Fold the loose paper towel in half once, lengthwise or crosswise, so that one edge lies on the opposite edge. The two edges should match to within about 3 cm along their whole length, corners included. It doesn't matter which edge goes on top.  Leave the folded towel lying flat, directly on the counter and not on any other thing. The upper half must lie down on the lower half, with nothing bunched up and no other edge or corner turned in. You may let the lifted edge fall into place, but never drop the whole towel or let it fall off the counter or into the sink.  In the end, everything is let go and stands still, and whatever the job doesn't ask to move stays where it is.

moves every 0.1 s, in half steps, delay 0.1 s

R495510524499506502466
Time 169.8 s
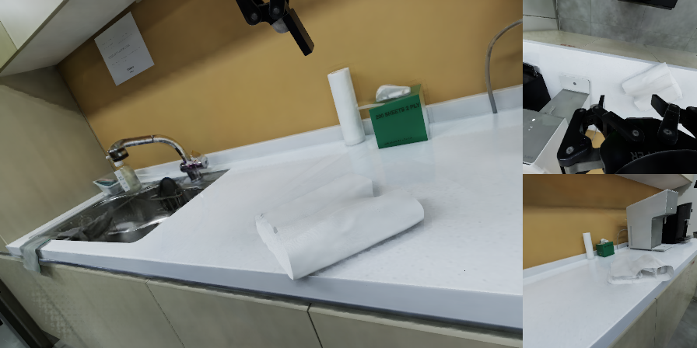C518 R523501317525595517409517539084e426421219

R487520547498514504466
R481528572498520506469
R480534591498524506479
R483536599497526507489
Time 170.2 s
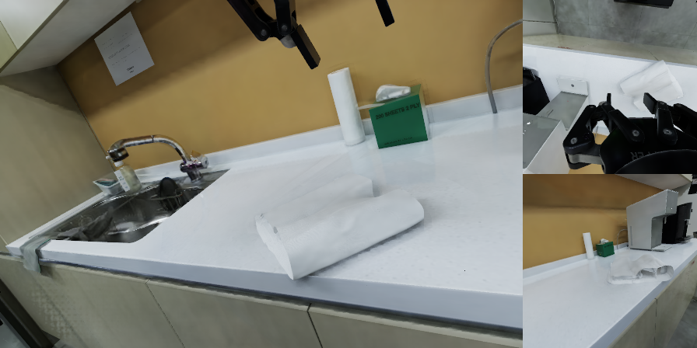C518 R520504321525596514411516544056e428420223

R486538600499528508500
R488538601499528508500
R489538599499528508500
R487540599499528508500
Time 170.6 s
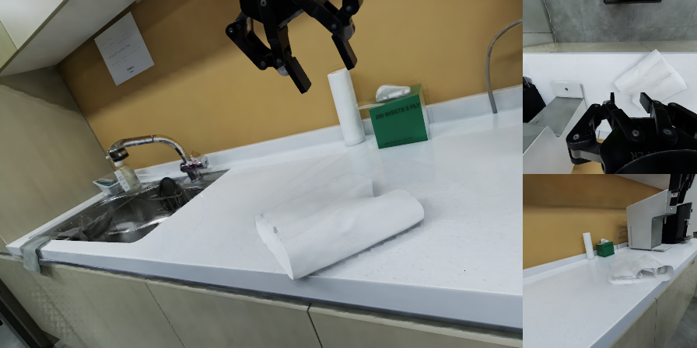C518 R516510334524597509417515554050e433418234

R485540600500530511500
R485540598500528511500
R484542597498528510500
R484544597498530510500
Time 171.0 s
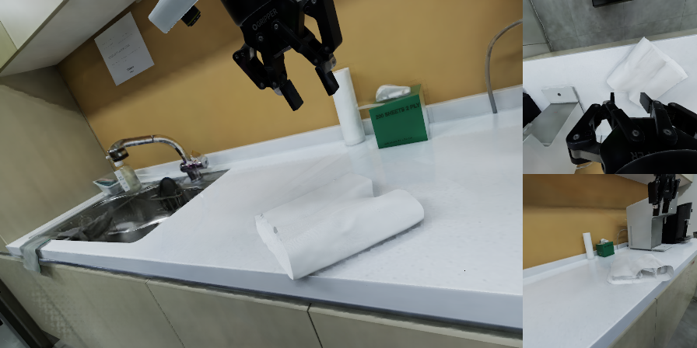C518 R513516347521598506424513564050e440417246

R482546594496530509500
R482548590496530509500
R483548588494528508500
R484548584492528508500
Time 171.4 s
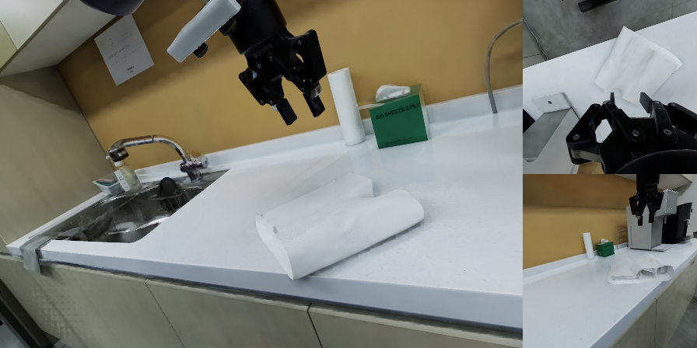C518 R510523361518598504433509573050e447419257

R484548584492528508500
R487550583492528508500
R490552582492528508500
R490556580491528507500
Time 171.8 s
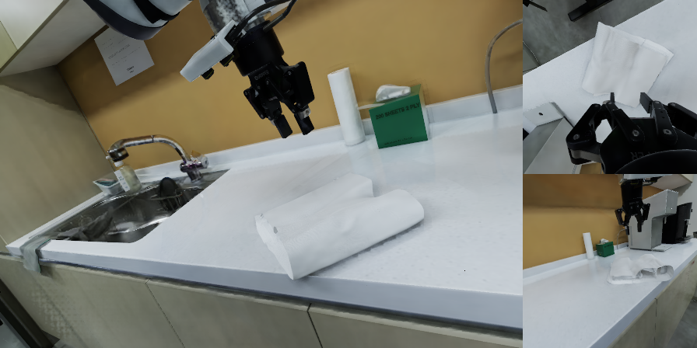C518 R506530373513599501442507581050e453423269

R489558580491528507500
R489560580491528505500
R487562579493528506500
R488564577493528506500
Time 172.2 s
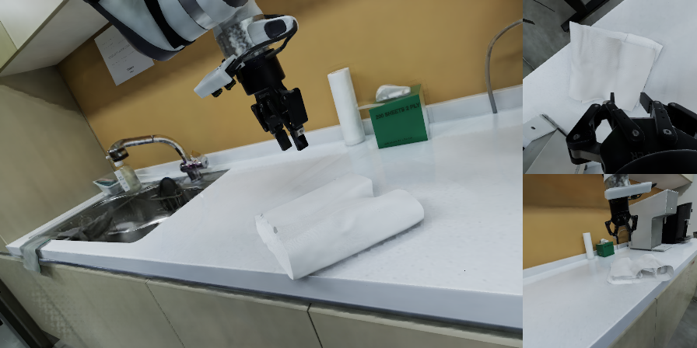C518 R503539384509600497453507588050e458430281

R491562570493526506500
R496546552493522506500
R497540544494518504500
R498534536494518504500
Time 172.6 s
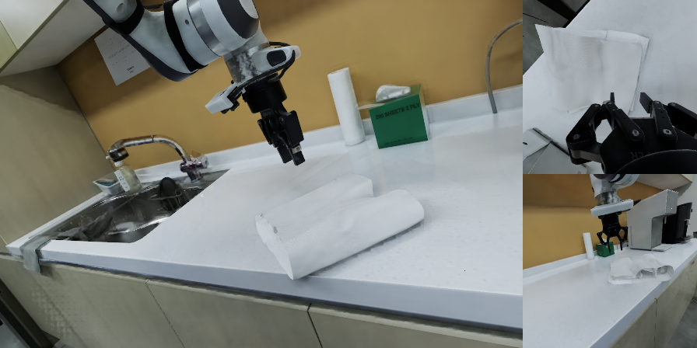C518 R501548393506600495462507592050e461438290

R496530531494516504500
R494526526494514504500
R493524521494512504500
R495520517494512504500
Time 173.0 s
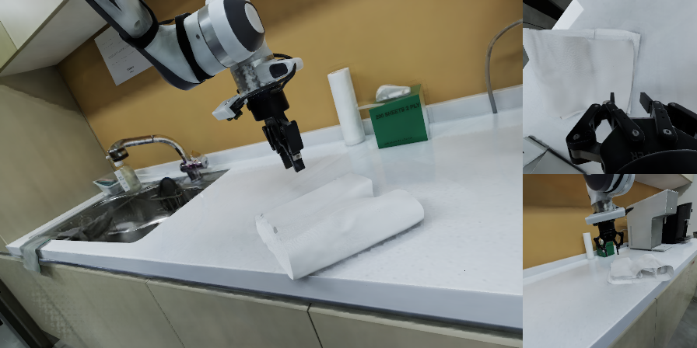C518 R500553398505600494468507594050e463442295

R496516516496510505500
R496514514496510505500
R495514511496510505500
R494514510496510505500
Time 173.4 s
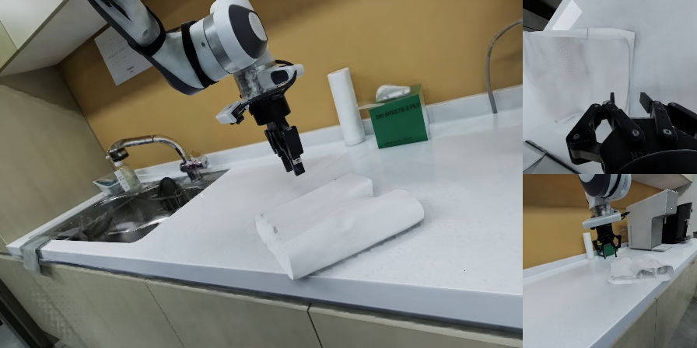C518 R500556400504600493470507595050e464446298

R493510506497508503500
R495506502497506503500
R496502500495506502500
R496498498497506503500
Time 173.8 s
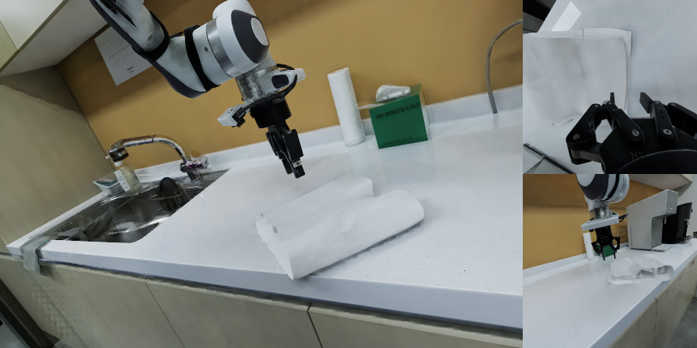C518 R500557402504600493472508596050e464447299

R497498497497506503500
R497500497497504503500
R497500497
hold
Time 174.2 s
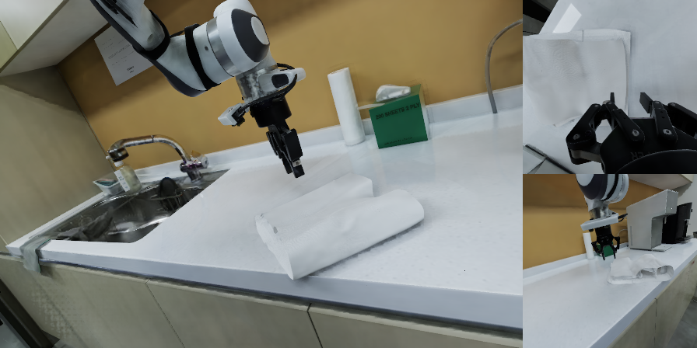C518 R500557401503600492473508596050e464447299

hold
hold
hold
hold
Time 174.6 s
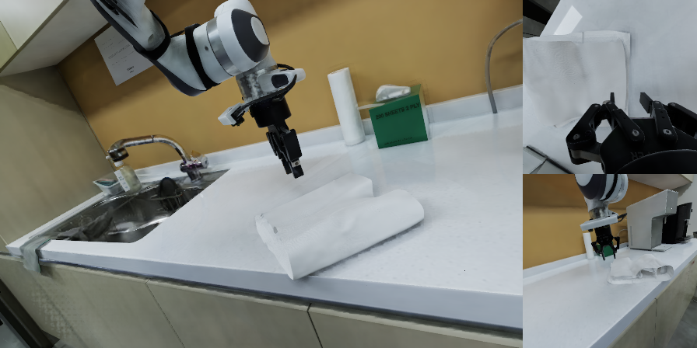C518 R499557401502600492474509596050e464448300

hold
R498522499
R497540501
R497552501
R498546504
R501540507
R502532510
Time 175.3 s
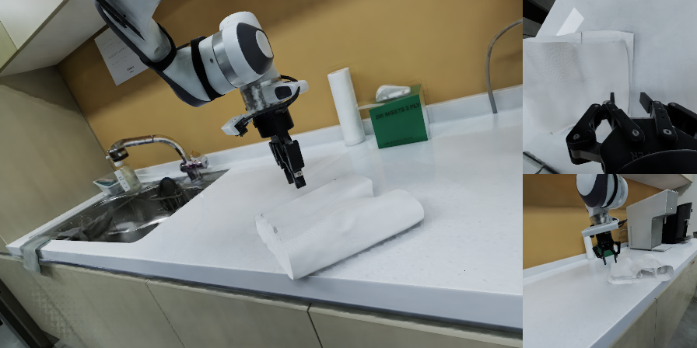C518 R499563400501599489474510596050e465450302

R504526510
R504524510
R504524510
R505518509
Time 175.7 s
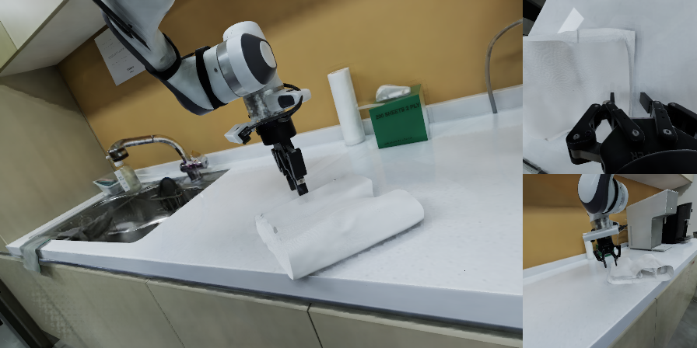C518 R499567400501599489474510596050e465452303

R503516508
R503516508
R503512508503500497460
R503512508503500497460
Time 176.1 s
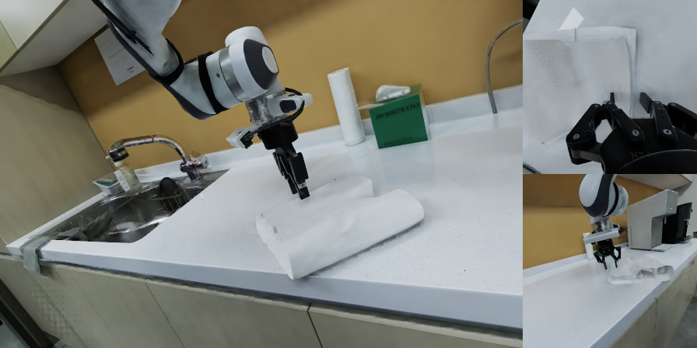C518 R499569400501599489474510596049e465453303

R504508510505500498460
R504506510505500498463
R504504510505500498473
R505504509505500498482
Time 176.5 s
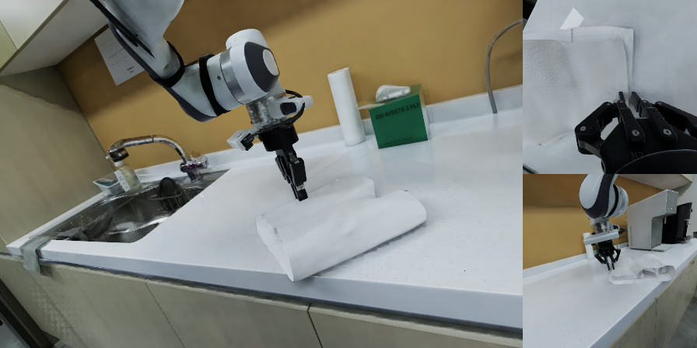C518 R499570400501599489474511596013e465453304

R505504509505500498492
R503504508505500498492
R502504505503500497492
hold
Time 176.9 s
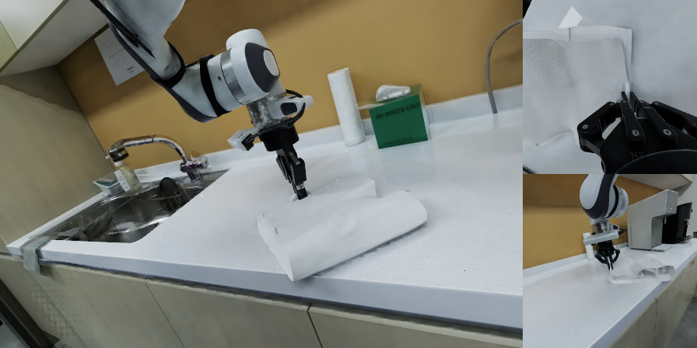C518 R499570401501600491475509596009e465454304

hold
hold
R500500496
R500500496
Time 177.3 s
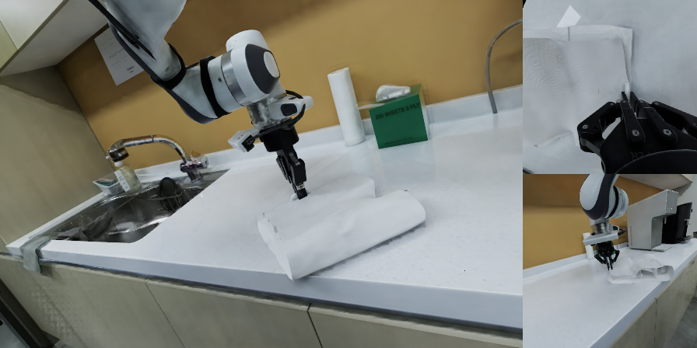C518 R499571402502600492475509596009e465454304

R500500496
R502498496
R502498496
R502498496
R502498496
R502498496
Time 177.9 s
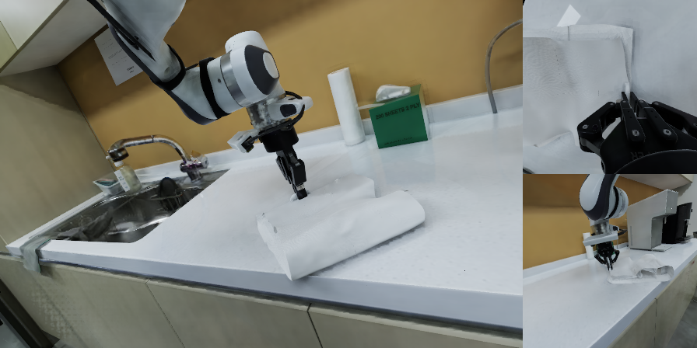C518 R499571402502600491475509596009e465454304

R502498496
R495490517502500501492
R489482541504500502492
R484464560507500503492
R480450574511500505492
R486420544518500508492
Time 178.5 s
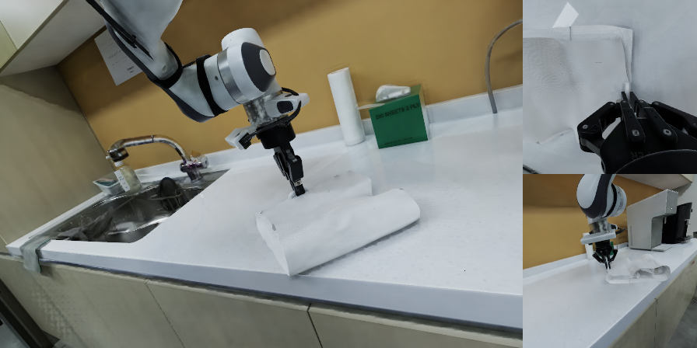C518 R498568406503600494474507596009e464453304

R494396508525500513492
R506380459531500515492
R514370419534498516492
R514392393532496516492
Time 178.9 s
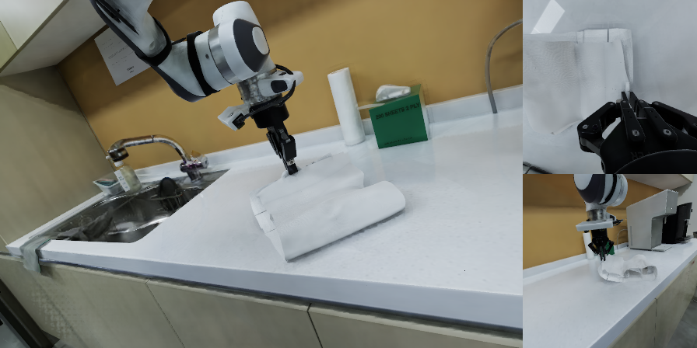C518 R499555410501600506475494597009e464447299

R508416382529496514492
R501438383526496511492
R493460413520496508492
R494474415518496508492
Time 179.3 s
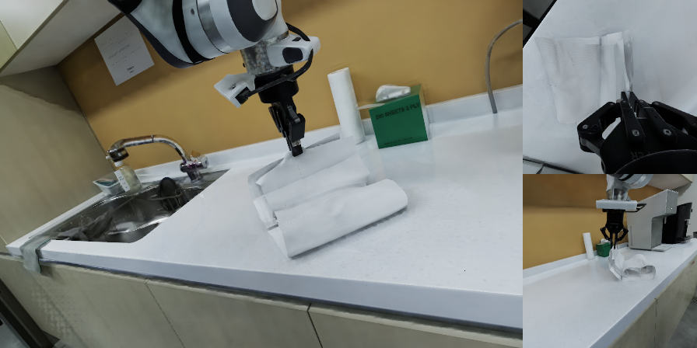C518 R504543395496598520476480595009e463433282

R500482418520496508492
R506486412525496508492
R508486428521496507492
R511494427522496505492
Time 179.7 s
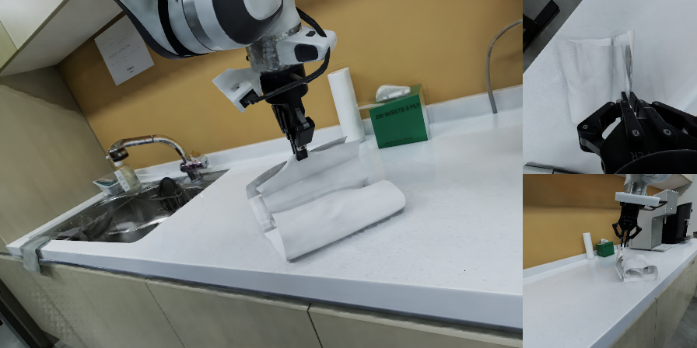C518 R505543383492596528477471593009e460426273

R508502428522496505492
R512510423526496504492
R510508439521496502492
R513516443521496502492
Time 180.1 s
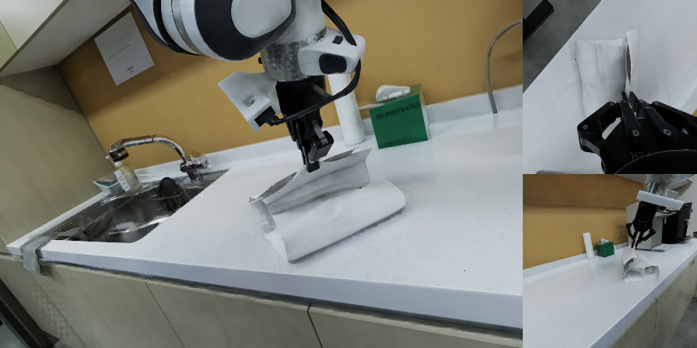C518 R508546371490592537478462590009e457423267

R509522452523496503492
R509528458524496504492
R510526465521496502492
R511522479519496501492
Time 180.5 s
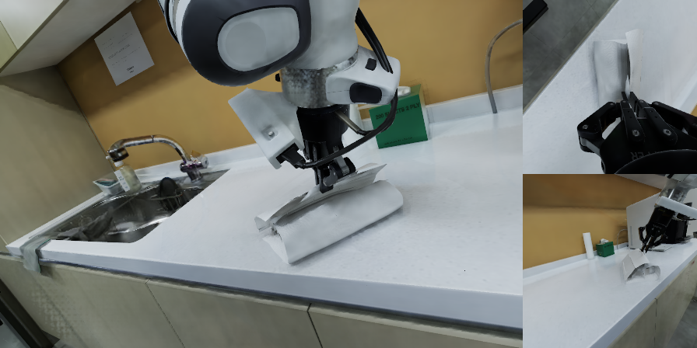C518 R509552361487589544479454586009e457423264

R509518493517496501492
R509514504517496501492
R509514510515498500492
R509512515513498499492
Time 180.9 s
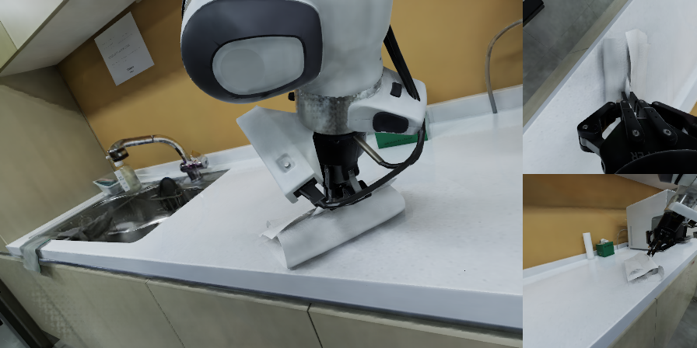C518 R510556355486586549479449584009e458423264

R510510517513498501492
R509510519513498501492
R512508518513498501492
R511508520513498501492
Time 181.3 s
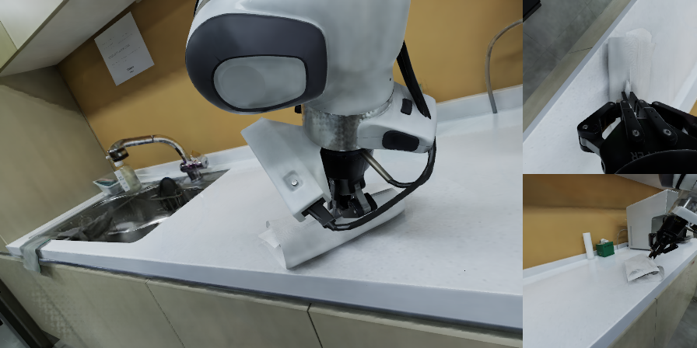C518 R510559353486585551480447582009e460423264

R510502522511498500492
R509496525511498500492
R508492527509498499492
R507488529509498499492
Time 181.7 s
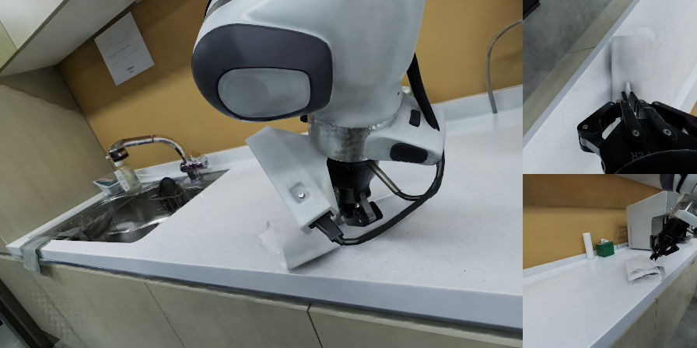C518 R510561352485584552480446582009e461424265

R507488529509498499492
R508488527509498499492
R509490525509498499492
R509492521506500500492
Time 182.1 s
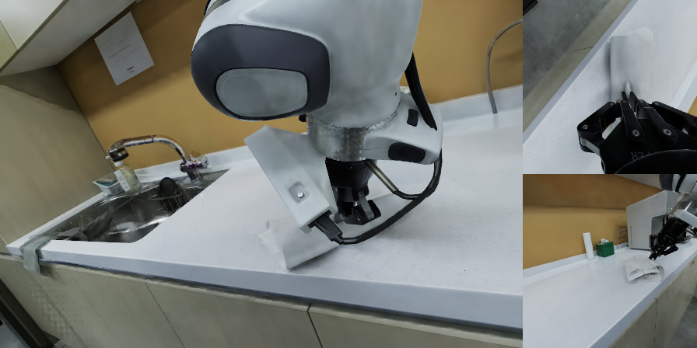C518 R510560354486583554479445581009e462424265

R507498514
R503500508
R498502504
hold
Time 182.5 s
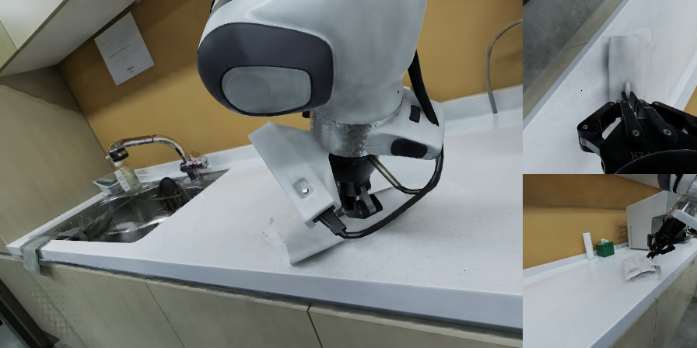C518 R512560356486582555479443579009e463424265

R496500500
hold
hold
hold
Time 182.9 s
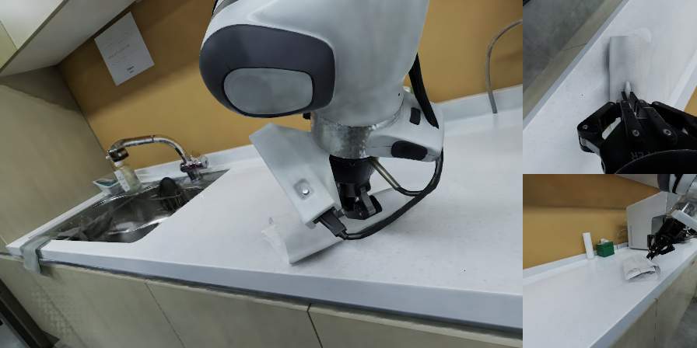C518 R511560356485582555479443579009e463425266

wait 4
R499498497500500500518
R500498496500500500518
R504494486500500500537
R505490476500500500527
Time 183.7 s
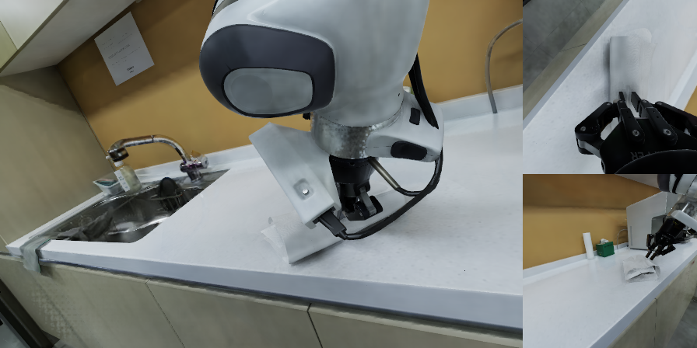C518 R511560356485582555479443579022e463425265

R509474463494500498540
R511458448489498495540
R506424444475498492538
R501394446463500491529
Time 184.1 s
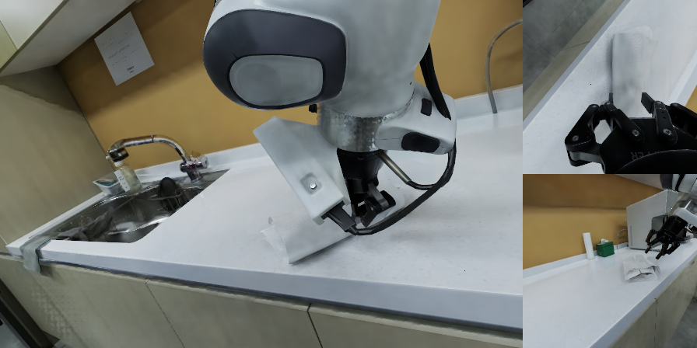C518 R514557353486583554478444580059e461423263

R494368456455502488519
R489356465453504487511
R488394471465506490500
R493436480480506492500
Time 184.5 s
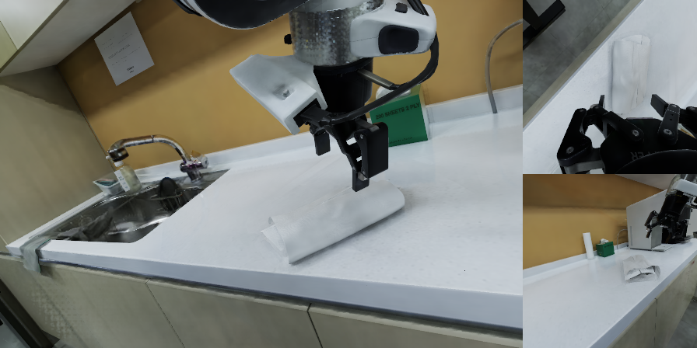C518 R514540349489593536474462589083e450419256

R497478486489506495500
R500502489493504497500
R499510491494502500500
R501508492494502498500
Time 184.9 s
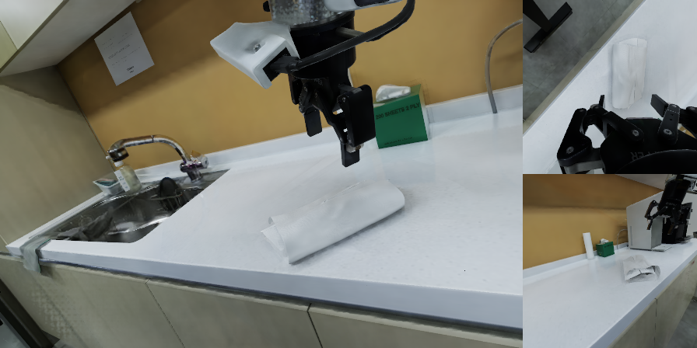C518 R514534347491594532475467591083e445418253

R502504496
hold
hold
hold
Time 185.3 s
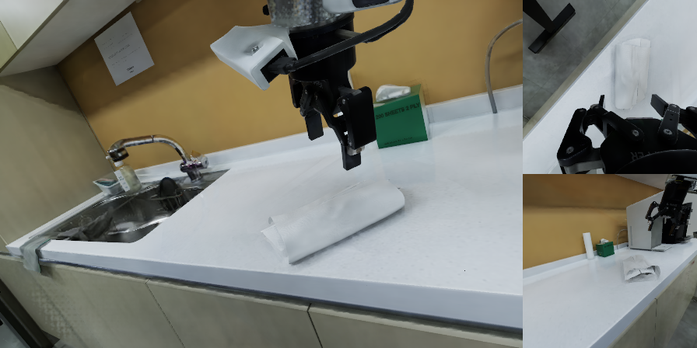C518 R513535346492595530475469592083e445418253

hold
hold
hold
hold
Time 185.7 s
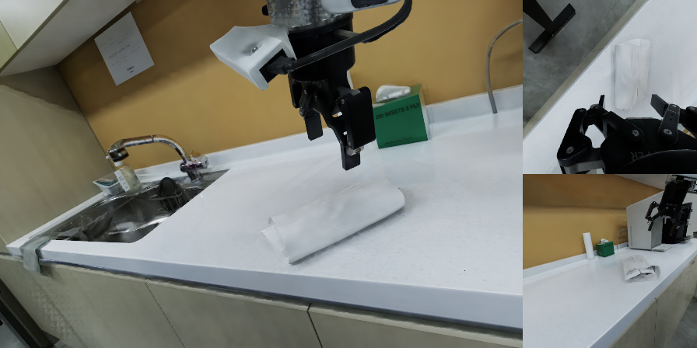C518 R513535347492595530475469592083e445418253

hold
hold
hold
hold
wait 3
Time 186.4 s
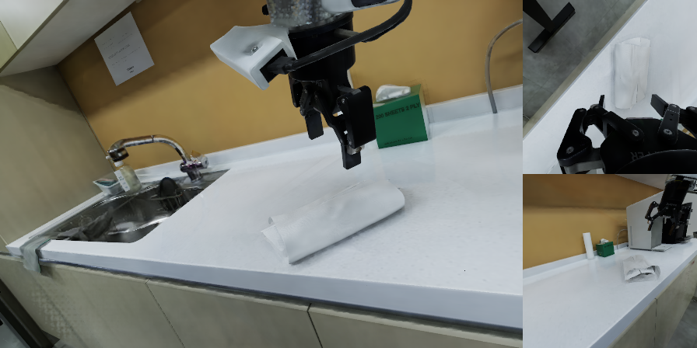C518 R514535347492595530475469592083e445418253

hold
hold
hold
hold
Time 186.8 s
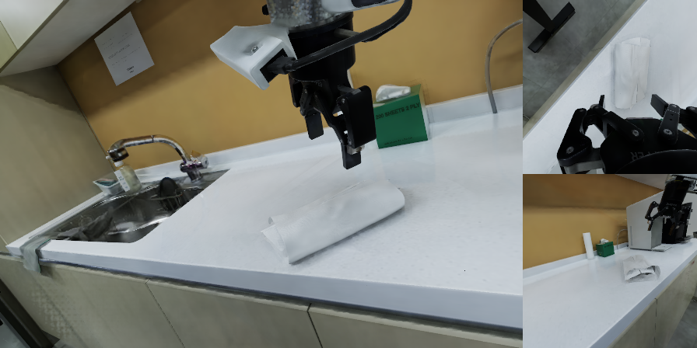C518 R514535347492595530475469592083e445418253

done
